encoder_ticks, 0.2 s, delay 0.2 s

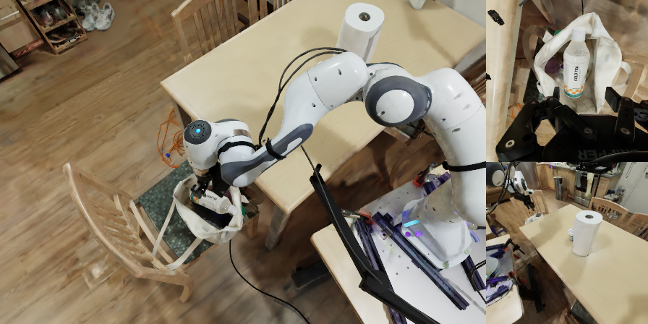R joints 21 57 41 -85 -43 126 45, 432 560 43, 1 0 -100, -51 86 -1, 74. Camera -8 666 1075, 40 -21 -89, -47 -88 0
2283,2700,2516,1079,1553,3484,2565,74

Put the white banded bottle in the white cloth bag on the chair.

2281,2704,2524,1087,1554,3471,2559,74
